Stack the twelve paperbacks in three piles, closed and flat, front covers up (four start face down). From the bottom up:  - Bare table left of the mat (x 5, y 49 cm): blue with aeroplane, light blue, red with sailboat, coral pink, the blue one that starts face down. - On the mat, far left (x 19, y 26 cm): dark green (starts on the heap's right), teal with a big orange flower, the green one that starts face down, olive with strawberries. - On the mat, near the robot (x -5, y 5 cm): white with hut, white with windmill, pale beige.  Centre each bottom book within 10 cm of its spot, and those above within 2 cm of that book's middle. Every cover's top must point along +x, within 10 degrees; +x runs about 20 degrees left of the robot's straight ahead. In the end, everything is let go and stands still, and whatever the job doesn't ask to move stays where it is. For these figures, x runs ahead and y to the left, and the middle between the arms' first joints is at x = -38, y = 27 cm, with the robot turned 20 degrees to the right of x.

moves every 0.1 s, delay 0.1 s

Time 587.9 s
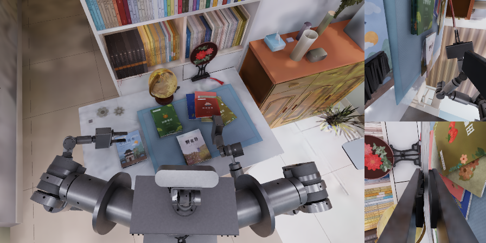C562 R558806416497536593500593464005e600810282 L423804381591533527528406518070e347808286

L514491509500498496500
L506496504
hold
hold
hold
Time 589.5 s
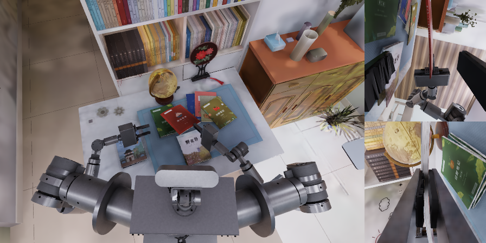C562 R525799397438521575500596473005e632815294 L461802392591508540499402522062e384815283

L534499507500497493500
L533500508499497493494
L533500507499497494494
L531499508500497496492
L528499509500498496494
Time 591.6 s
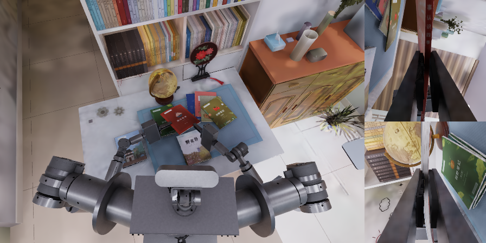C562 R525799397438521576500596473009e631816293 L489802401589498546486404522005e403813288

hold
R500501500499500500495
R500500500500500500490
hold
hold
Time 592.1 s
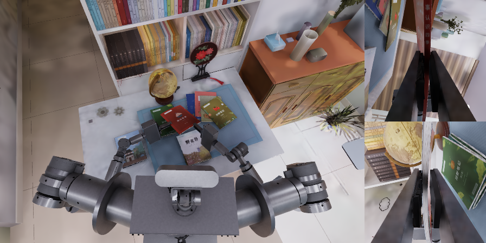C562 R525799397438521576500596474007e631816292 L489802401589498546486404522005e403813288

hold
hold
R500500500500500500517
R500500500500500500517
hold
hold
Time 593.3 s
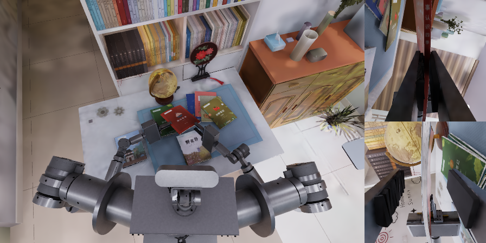C562 R529797392438521576500596474057e633816289 L489802401589498546486404522005e403813288

R508498491e502500486 Le490502503
R502500498e496500493
hold
hold
hold
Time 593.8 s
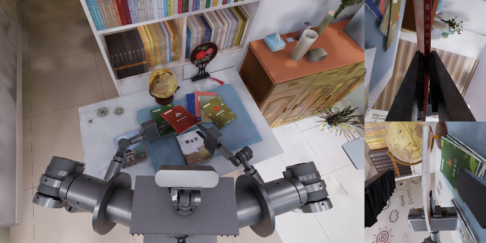C562 R530797390438521576500596474059e635815286 L489802401589498546486403522005e401813288

hold
hold
hold
hold
R506502505500500499536 L491500496500501501496
R513504511499500499536 L483500493501503503496
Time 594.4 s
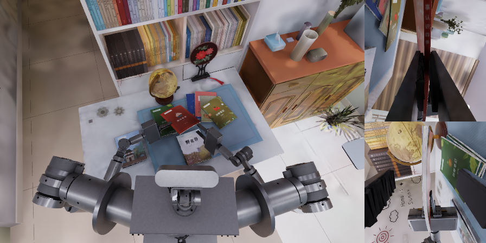C562 R532798392438522575501596473090e640815289 L487802399590499544488403522005e394814289

R528507522500500497511 L465501485502506508496
R540511531500500496500 L449501478503509511496
R546513537500500495500e539491524 L442501477504510512496
R550513539500500494500e539488523 L439501476505510513496
R551513539499501495500 L438501475505509514496
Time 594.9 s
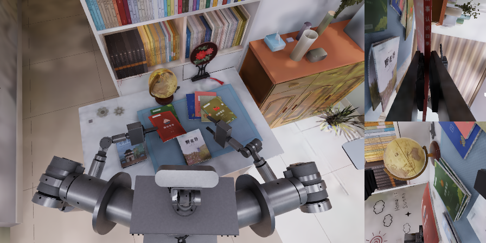C562 R553804407439527575508596472095e656811299 L461802388595514529509402516005e373814290

R550514539500501495500 L438501475504509514496e446490503
R550514539500500494500 L439504476503509512496e452488500
R551514539500500494500 L441505478504508510496
R551513540500500494500 L446511479503505507496
R551513539500500494500e529477519 L449516480501502504496
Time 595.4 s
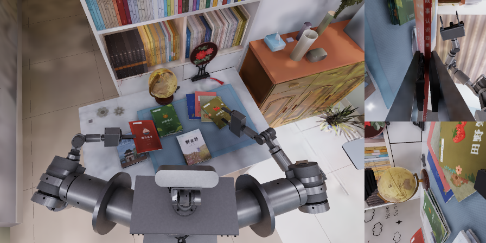C562 R580812428442534574517594471095e678799312 L429805375593531516531405506005e347808288

R551512539500501495500e524479516 L452519480
R550512539500501497500 L454522480
R540507531 L467516486
R530505522 L479510492
R514503511 L490505496
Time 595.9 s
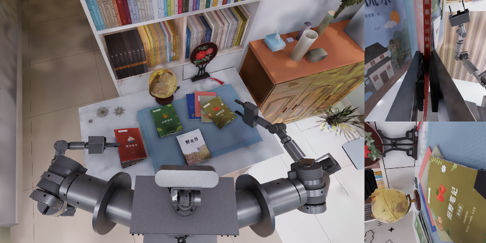C562 R604817445444536575521593471095e689789320 L408813367593533516532406506005e336802277

R503501503e497502500 L498501499
hold
hold
hold
hold
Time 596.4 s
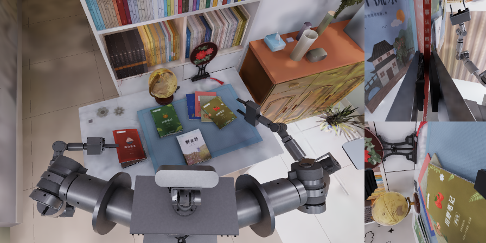C562 R604817446444536575521593471095e689790320 L408814367593533516532406506005e336802276

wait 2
R499504499 L500505500
R499509499 L500510500
R499514499 L500511500
R498517499 L501511500
R498515498 L500508500500501504514
R499512498 L499505499499501509513
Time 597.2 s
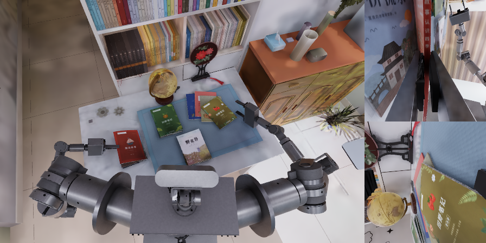C562 R604824446444536575521593471095e688791319 L408819367592536515535407506013e336802276

R500507499 L499507499498500509517
R499502500 L499510498498500509513
R497500498 L499511498498500509516
R494500495 L500512499498500509513
R489501493499503500500 L503512500498500509516
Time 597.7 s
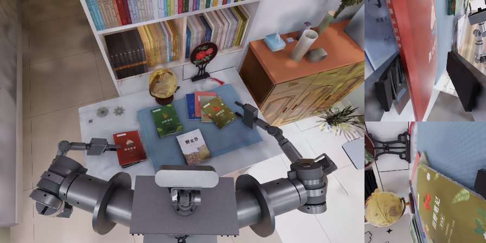C562 R602825444445536575521593470095e684794317 L407825366583554514553416509049e333800278

R485500493499506500500 L504511500499500508513
R483499493500508500500 L505508500499500508516
R482500493500509500500 L506505501498500509513
R481499494500510501500 L500501500499500505509
R480498494500510501500 L494497499500500501506
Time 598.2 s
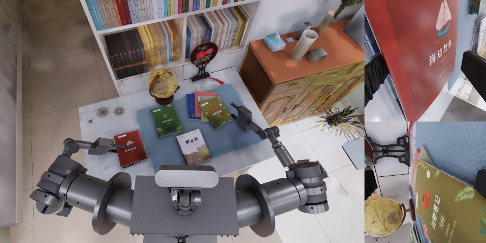C562 R594825441458537583517593468095e670803311 L409828366576564513563423511074e332800281

R480498494500510501500 L490496498500500500510
R480496497500511501500e434522477 L489494498500500500508
R479497498499511502500e430517479 L488487498500500497510
R479497498499511502500 L487481498501500494508
R483498499500509501500 L488480499502500492506
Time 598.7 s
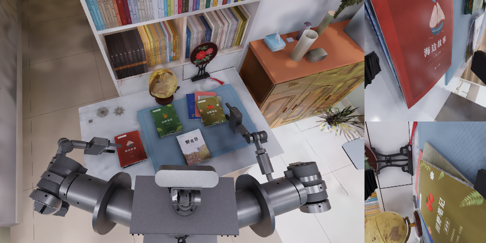C562 R583823440477537590509593465095e638814300 L402820365580559513558419509093e329798280

R486499500500507501500 L490480499502500490500
R492489494500503501500 L502485504500498493500
R498478488 L513491510499496495500
R477482479 L528485520499494491485
R453487470 L540478529498493488485e526517517
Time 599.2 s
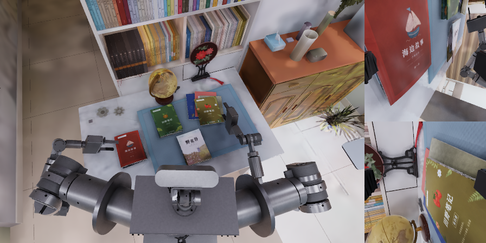C562 R573816434481536591508593465095e617813292 L410811372587545519543411513084e334801281

R445489467 L543476531499492487485
R444490467 L543476530499492487488
R445490468499499501500 L532483521499495491492
R446491469 L520489513499497494494
R463494478 L509495506499498497500
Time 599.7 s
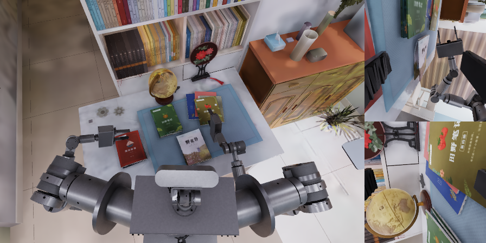C562 R547811418480536591508593464095e597809281 L426802383591530528525405519067e345807287

R477496486 L502499501
R489498494
R497500498e503501501
Re505502502
hold
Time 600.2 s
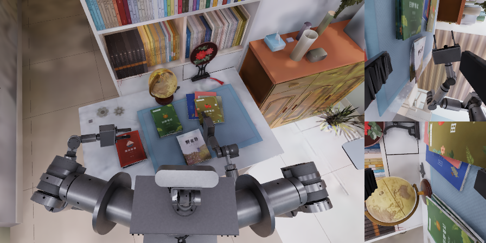C562 R541810415480537591507593464095e591807276 L427802383591529528525405519067e347808287

hold
hold
R504505500500499500500
R509511500
R517521499500498499500
R523529498500497500500e542514502
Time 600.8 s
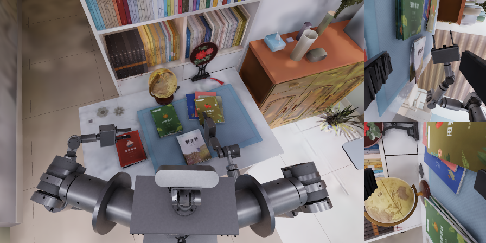C562 R544815415478536590508593464095e596808276 L427802383591529528525405519067e347808287

R519524499e534510501
R513516499500499499500
R506507499
R502502500
hold
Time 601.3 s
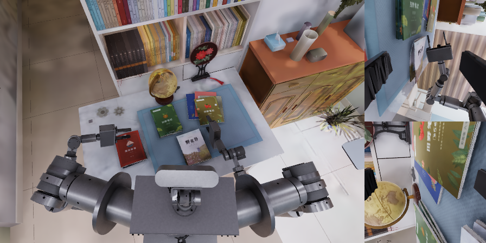C562 R550822414476536590509593465095e607812277 L427802383591529528525405519067e347808287

hold
R499506504
R498511508
R498507508
R499503508
R499501508
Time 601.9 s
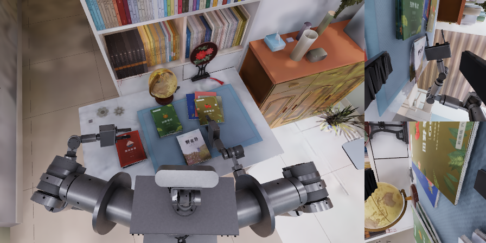C562 R550826418476537590509593465095e607812279 L427802383591529528525405519067e347808287

R498500508
R497500510
R497500511
R499499505500500500484
R500498500500500500484
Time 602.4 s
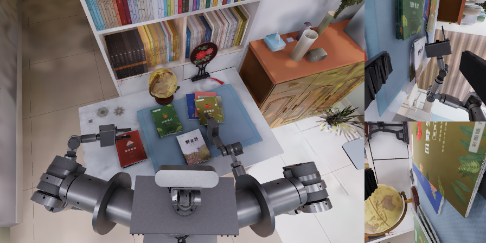C562 R549826422476537590509593465083e606812283 L427802383591529528525405519067e347808287

R500495499500500500479
R500491499500500500482
R500489500501500500479
R500489501501500500482
R500489501500500500478
